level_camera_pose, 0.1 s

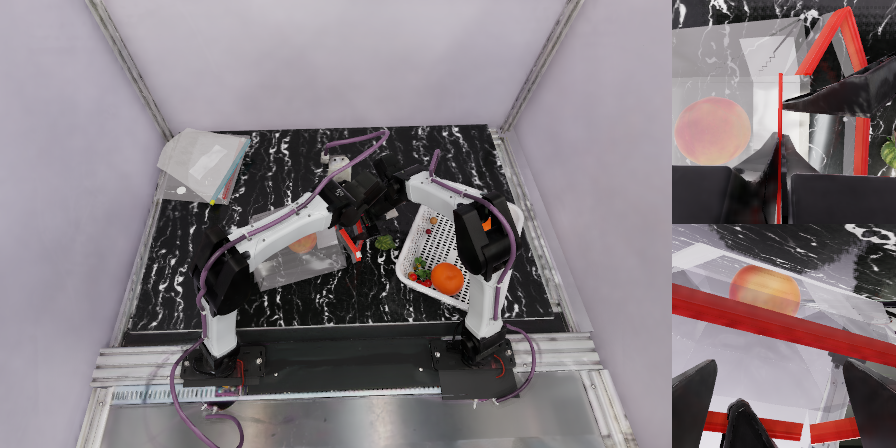R 16 840 497, -71 69 -13, 42 28 -86, 88. L -10 790 506, -19 70 69, 98 7 19, 1. Camera 954, 0 86 51, 100 0 0
R504710374429569487542528414088 L497698377481570569598507519001

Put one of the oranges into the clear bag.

R511699374428568486544528415088 L495698375478571567597513518000
